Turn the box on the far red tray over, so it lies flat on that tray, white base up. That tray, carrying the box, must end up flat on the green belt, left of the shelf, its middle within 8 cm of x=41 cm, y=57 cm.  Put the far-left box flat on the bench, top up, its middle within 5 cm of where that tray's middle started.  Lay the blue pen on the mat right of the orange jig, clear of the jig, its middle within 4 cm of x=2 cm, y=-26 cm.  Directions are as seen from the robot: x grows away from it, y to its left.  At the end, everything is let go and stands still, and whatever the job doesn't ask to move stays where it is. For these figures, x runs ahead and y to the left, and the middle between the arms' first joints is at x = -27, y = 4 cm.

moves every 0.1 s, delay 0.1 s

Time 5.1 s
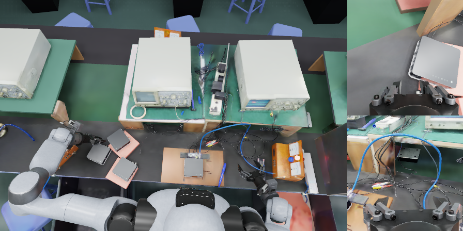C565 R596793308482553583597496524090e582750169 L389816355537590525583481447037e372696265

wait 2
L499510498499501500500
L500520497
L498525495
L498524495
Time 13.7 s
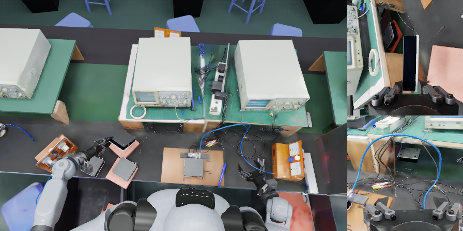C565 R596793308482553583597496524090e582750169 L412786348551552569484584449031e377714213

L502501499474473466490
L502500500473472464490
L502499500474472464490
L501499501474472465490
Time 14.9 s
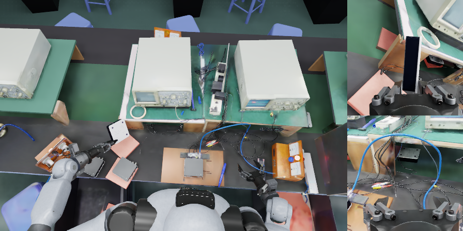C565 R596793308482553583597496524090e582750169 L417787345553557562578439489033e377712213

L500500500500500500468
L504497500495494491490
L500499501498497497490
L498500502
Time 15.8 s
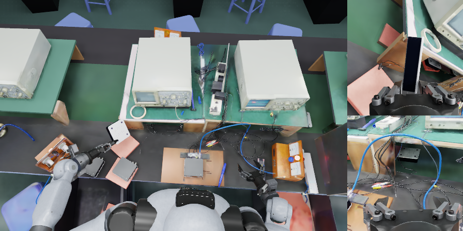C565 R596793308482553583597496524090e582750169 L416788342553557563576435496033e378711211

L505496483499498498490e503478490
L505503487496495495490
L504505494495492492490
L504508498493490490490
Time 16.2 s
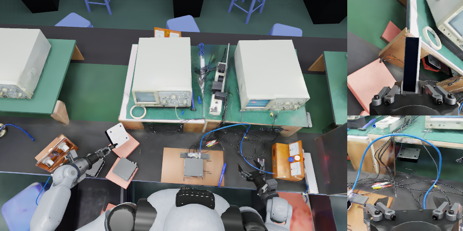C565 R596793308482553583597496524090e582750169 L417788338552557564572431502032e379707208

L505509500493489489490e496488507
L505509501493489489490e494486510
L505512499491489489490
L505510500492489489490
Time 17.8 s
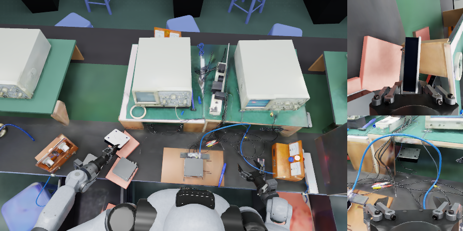C565 R596793308482553583597496524090e582750169 L419799338544558569529419551032e376703213

L502498501
L502498501
L502499501
L501499501
hold
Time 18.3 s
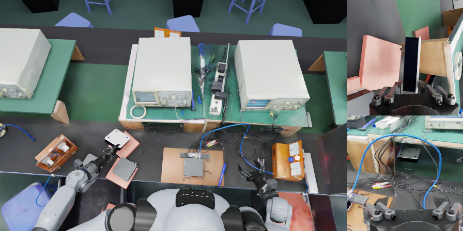C565 R596793308482553583597496524090e582750169 L420798338544558569528418550032e376703213

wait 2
L499510503
L497521505
L496528503
L495529501
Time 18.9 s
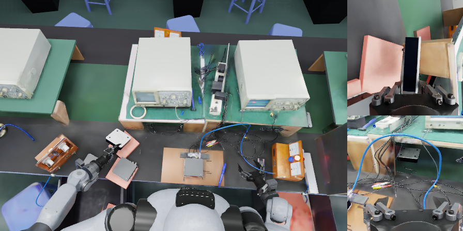C565 R596793308482553583597496524090e582750169 L420803340544557569528418550032e374704218

L496526498500500501514
L496523495500500501507
L497522494499500501524e497505511
L497522495498500501519e497505512
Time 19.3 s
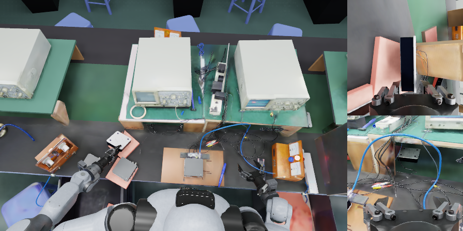C565 R596793308482553583597496524090e582750169 L419813340544557570528418549043e372705226

L496515494499500500517
L494510491500500500507
L491503485
L490496482
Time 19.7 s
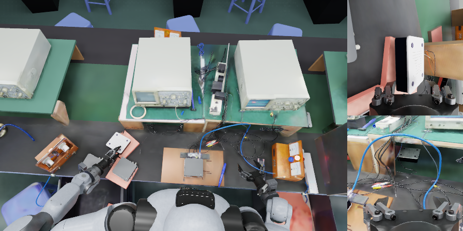C565 R596793308482553583597496524090e582750169 L417816337545556569528417549060e372705225

L491487484497500503500
L495480487495500506500
L502478495493500510500
L508482499490501513500
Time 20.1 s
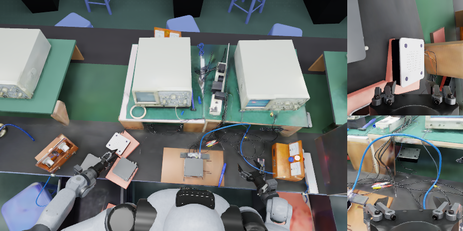C565 R596793308482553583597496524090e582750169 L414812332540564566534423554060e375703216

L516487504490501513493
L519494504489501514493
L525501503489502513492e490505525
L526504505490502513495e487506537
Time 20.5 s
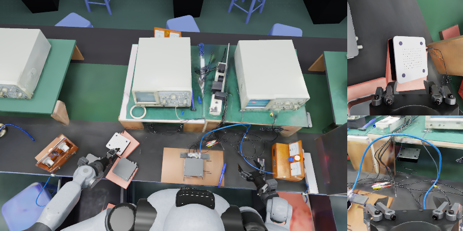C565 R596793308482553583597496524090e582750169 L418808333524580554548441565054e374701219

L526506504489502513494
L527506503489502513500
L517504502494501508500
L515504501494502506500
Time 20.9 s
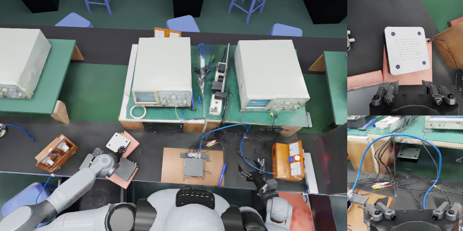C565 R596793308482553583597496524090e582750169 L428810335508590542559461571048e370702241

L510507499492500509500
L513504503493501509500
L509503500496501505500
L506502501497501504493
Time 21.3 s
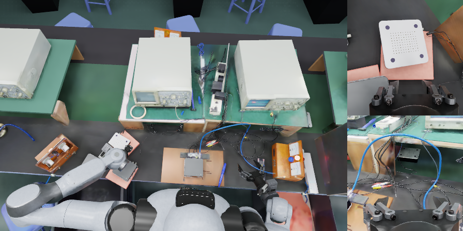C565 R596793308482553583597496524090e582750169 L431812335499594534562474574048e370702256

L504504500496500505493
L505503502496500505495
L503503501496500504500
L504503501496500504500
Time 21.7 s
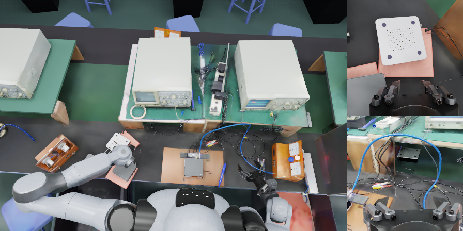C565 R596793308482553583597496524090e582750169 L434813335493595529564482575041e372701268

L503503501496500505500
L503502501498501504500
hold
L498501499
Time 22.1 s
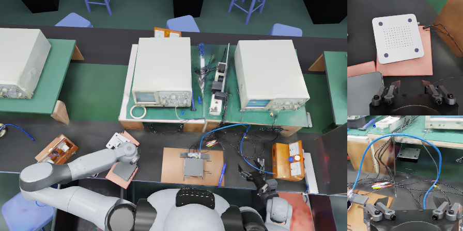C565 R596793308482553583597496524090e582750169 L436813336488596526565487575041e374700275

L498502498
L498502498
L498501499
hold
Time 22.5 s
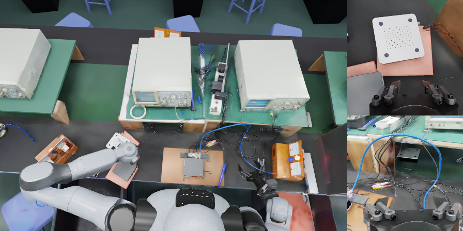C565 R596793308482553583597496524090e582750169 L435814336488596526565488575041e375701277

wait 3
L501510501498499501507
L502519502496499502507
L503525504496500503513
L502528504496500503510
L502523501497500502507e507512516
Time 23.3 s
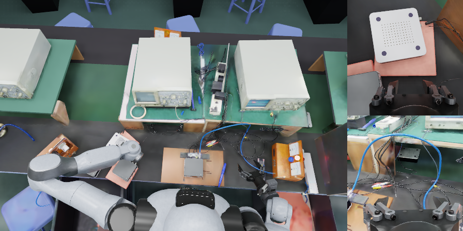C565 R596793308482553583597496524090e582750169 L436821337485596522565493576052e378702284

L500516500e503511505
L495508504
L490502510501499499500
L485499515502492499500
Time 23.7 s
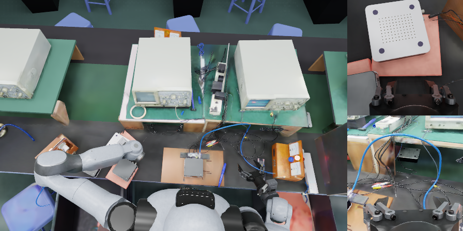C565 R596793308482553583597496524090e582750169 L434827338484597520565495576056e380705288

L484498516502486499500
L481498517502486500500
L479499515502488501500
L472499511499498503517
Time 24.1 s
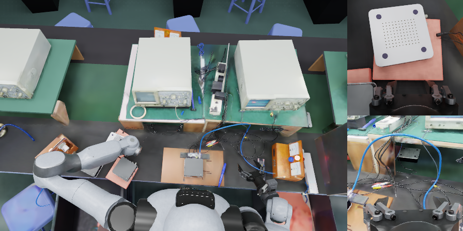C565 R596793308482553583597496524090e582750169 L429827343481596519551494586056e379705286

L466500506497507505517
L460499506498511507515
L461499505499514507506
L476499504500508504500
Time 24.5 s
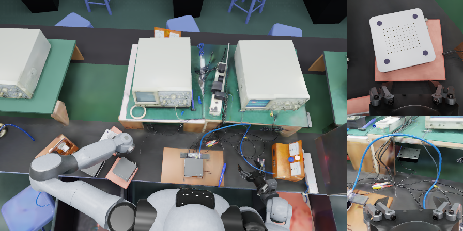C565 R596793308482553583597496524090e582750169 L414827346476595519564501577075e377704282

L477499506501508504500
L471499511501515505500
L463499514502516504500
L463499517503515503500
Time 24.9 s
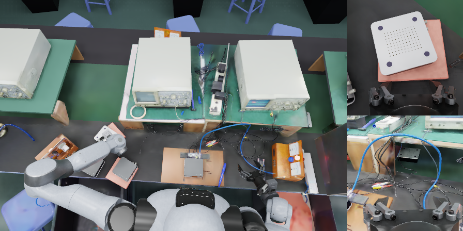C565 R596793308482553583597496524090e582750169 L404827350475593526578504563076e375702277

L477499511502508501500
L479499514502509501500
L475499521503515502500
L478498514503508502500
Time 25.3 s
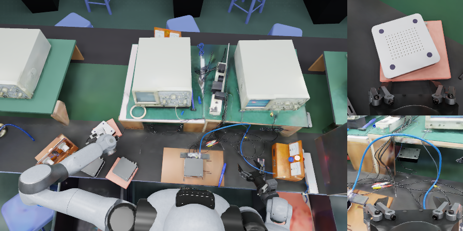C565 R596793308482553583597496524090e582750169 L394827357479592533588503547076e373702271

L481499515503508502500
L479499523505514502500
L472498529507515503500
L473499528507515503500
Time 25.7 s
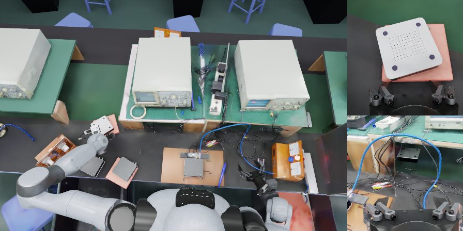C565 R596793308482553583597496524090e582750169 L387827366484589543595503530076e373702270

L477500529507515502500
L478501529507515502500
L482501533508512502500
L485501535508509502500
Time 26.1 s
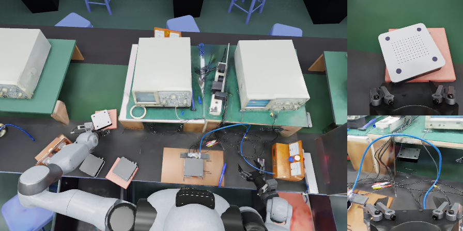C565 R596793308482553583597496524090e582750169 L380827379493583555600502509076e374702273

L491501536506506502500
L492500536505503501500
L496499535504501500500
L497498533503500500500e513500531
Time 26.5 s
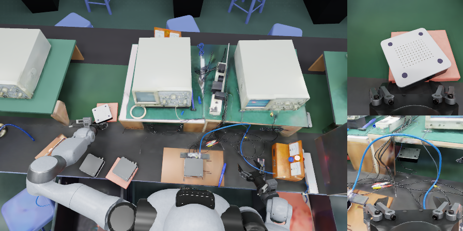C565 R596793308482553583597496524090e582750169 L378828391496579561600503503076e377704281

L499498532e514499530
L498497530
L498493512
L499490495
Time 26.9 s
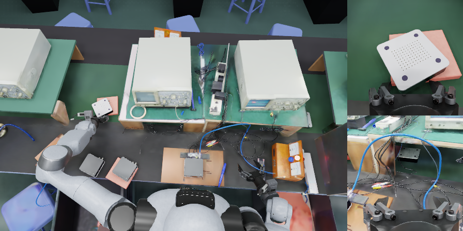C565 R596793308482553583597496524090e582750169 L378827402496578562600503503076e381704290

L500483488
L503479487
L505477490
L505478492
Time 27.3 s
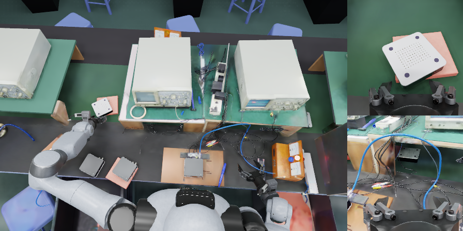C565 R596793308482553583597496524090e582750169 L376820397495578562600504503076e378701283

L505486497
L504494500
L503499500
hold
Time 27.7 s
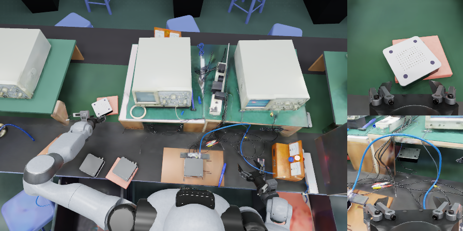C565 R596793308482553583597496524090e582750169 L377816396496578563600503503076e376699279

hold
L500498488499502500500
L498497476497503501500
L496498467496503500500
L500496466497504500500
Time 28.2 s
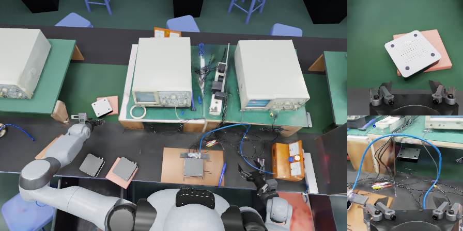C565 R596793308482553583597496524090e582750169 L376816388497580560600505499076e373699271

L499496466497504500500
L500496466496504499500
L499495467497504500500
L499494467497504500500
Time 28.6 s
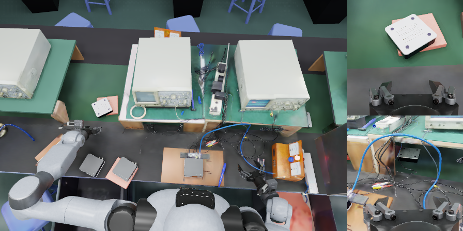C565 R596793308482553583597496524090e582750169 L374815374499583555600506493076e371701258

L501494468497504499495
L500494469497505500495
L499495468496505500500
L499495469496504500500
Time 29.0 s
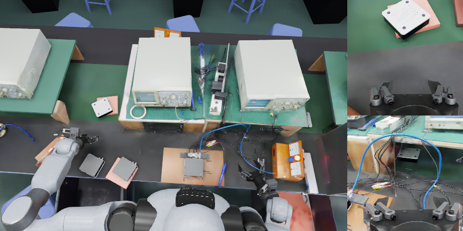C565 R596793308482553583597496524090e582750169 L372814359502587550599506486072e370705243

L498495468497504500500
L498496466496505500500
L497497466495505500495
L498497467496505501495e504490480
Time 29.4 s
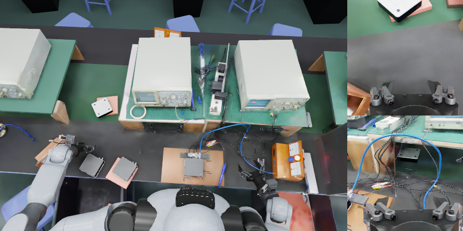C565 R596793308482553583597496524090e582750169 L370813345504590544597506478071e371707230

L497498466496504501500e505486481
L497500464495505501500
L496501465496505500500
L497502466496504500500
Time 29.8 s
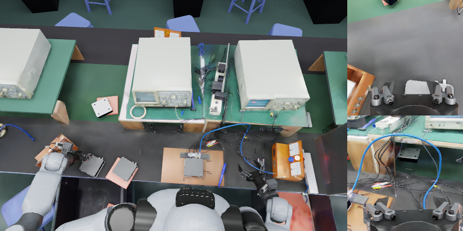C565 R596793308482553583597496524090e582750169 L368813329507593537595505470068e373703221

L496504466496504501500
L498505467497504501500
L498505468497503500500
L499503479498502500500
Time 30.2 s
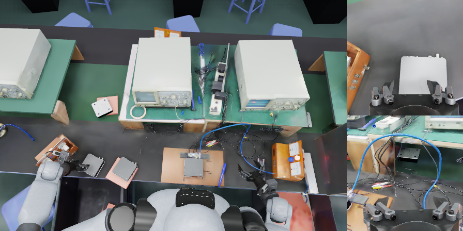C565 R596793308482553583597496524090e582750169 L366815315507595531593505465068e376700215

L499502485498502500495
L500503485498503500495
L498503484
L498502486499501500500
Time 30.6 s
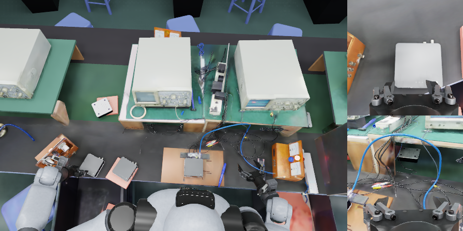C565 R596793308482553583597496524090e582750169 L365816310507595529592504462064e377699212

L500502489498501500500
L500502492
L500501494e503506493
L500501493499501500500e503507493
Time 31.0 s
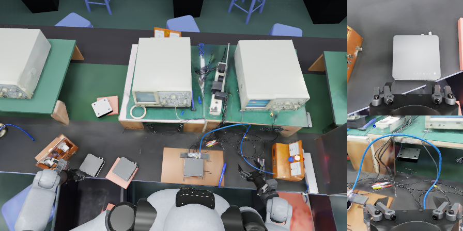C565 R596793308482553583597496524090e582750169 L365817305507596527592504461063e377698210

L501501495
L501501495
L501501495500501500500
L501501497
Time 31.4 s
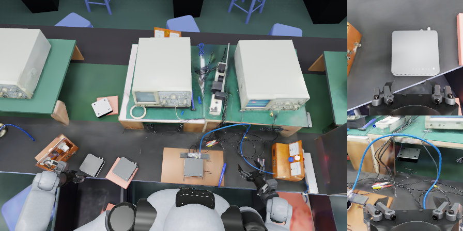C565 R596793308482553583597496524090e582750169 L364818303507596527592504460063e378699208

hold
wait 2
L501511500
L502522500
L501523501
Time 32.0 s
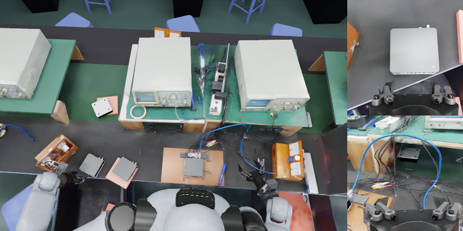C565 R596793308482553583597496524090e582750169 L365822303507596527591504460063e378700209

L500519500
L502510508500501500500
L505503515
L505499523500507500500
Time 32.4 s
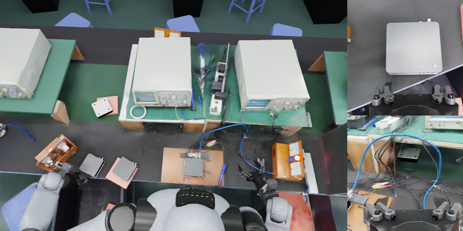C565 R596793308482553583597496524090e582750169 L366827304508596526591504459063e376701214

L504499524500512500500
L504498527501515500500
L504498528501517500500
L506498529500517500500
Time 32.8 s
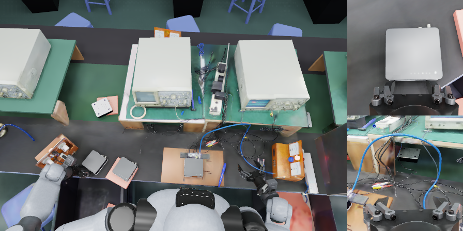C565 R596793308482553583597496524090e582750169 L369827313513596524582503443063e373701223

L508498531500517500500
L512498531501516500500
L514498529501514501500
L518498527500511500500
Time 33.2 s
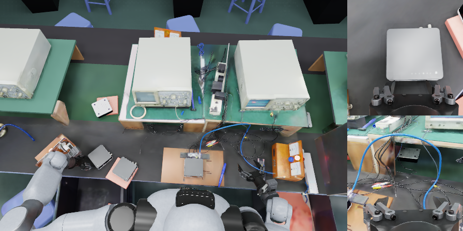C565 R596793308482553583597496524090e582750169 L373827324518596520566503425063e370701237

L522498528500509500500
L523497527501508500500
L524497526501508500500
L523497526501511500500
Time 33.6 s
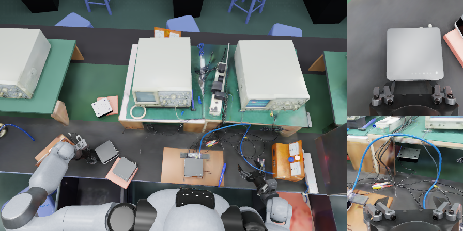C565 R596793308482553583597496524090e582750169 L382827333520596517556503417063e370702248

L523497526501515499500
L520497525501516499500
L518497523501516500500
L519497521501516500500
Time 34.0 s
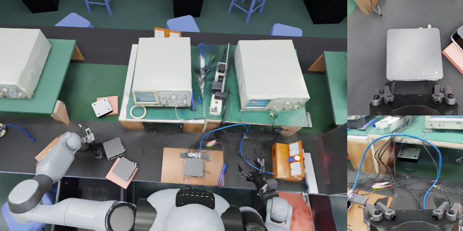C565 R596793308482553583597496524090e582750169 L392826342525596512534503406063e371702260

L521497519501516500500
L522497518501515500500
L523497518501515500500
L506493512501509500500e504496515
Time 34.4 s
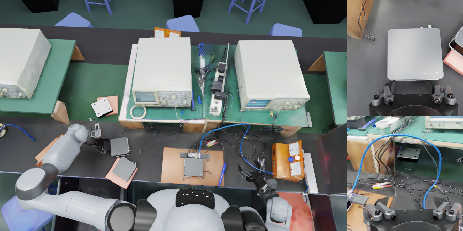C565 R596793308482553583597496524090e582750169 L401826348527596506512503401063e372702268

L491489505e500495502
L480482500
L482474500
L483465503501499500514
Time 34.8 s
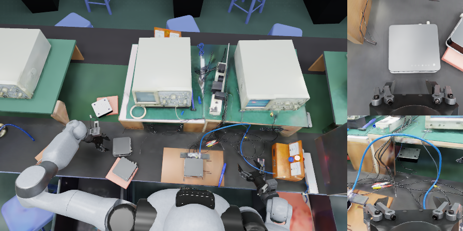C565 R596793308482553583597496524090e582750169 L396820348527596505509502400063e372701268

L484460504501499500514
L487464504501499500523
L490470504502500499516
L495483504502500499510
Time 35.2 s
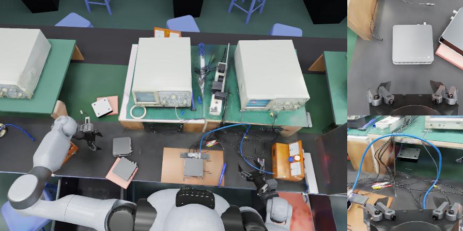C565 R596793308482553583597496524090e582750169 L391807348527596505510502401084e371700262

L498493504
L500497502
L500498502
L501498502
L501498502
L500498502
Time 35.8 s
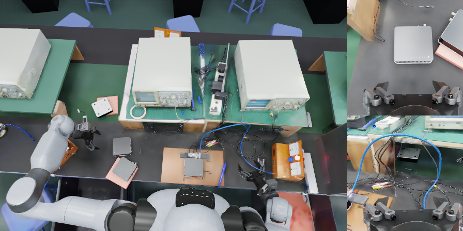C565 R596793308482553583597496524090e581750169 L390805348527596506510503401089e371700260

hold
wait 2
R489507493499506500491
R478514486498511500491
R467515482497512502480e467475478
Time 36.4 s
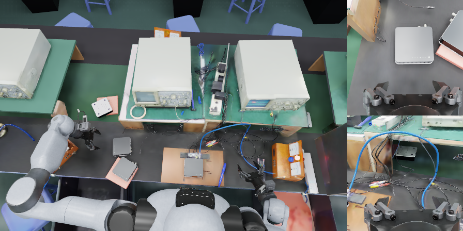C565 R595796306488554583598495517085e577748167 L390804349527596506510504401089e371700260

R468514483497513501485e476470480
R467515483497511501490
R468516484498510502486
R470518485498511502488e483480491
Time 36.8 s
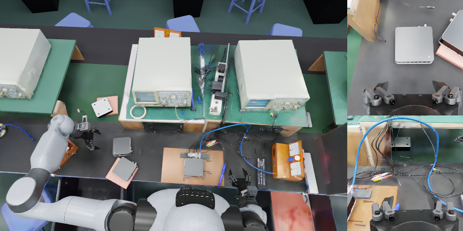C565 R581803299505557582600495497065e563739160 L390804349527596506510504401089e371700260

R472519485498510502492e495482493
R478512490498505502500
R485513491498504502490
R488513492499504500490e511497499
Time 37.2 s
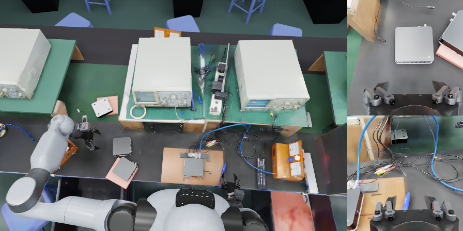C565 R572808295513559580599496486055e559734158 L390804349527596506510504401089e371700260

R487515492498504501493e520498500
R486513493498502501500
R490509496500502501500
R493507496500502501500e518502502
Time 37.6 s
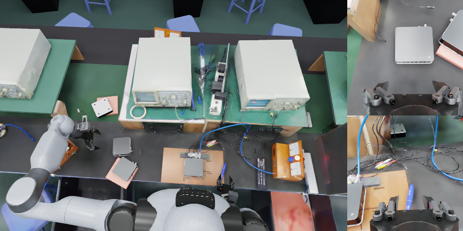C565 R568812293517560578598497482048e563734158 L390804349527596506510504401089e371700260

R495507496499502500500e527503503
R493505498
R494504498500501500500
R496505498e520505505
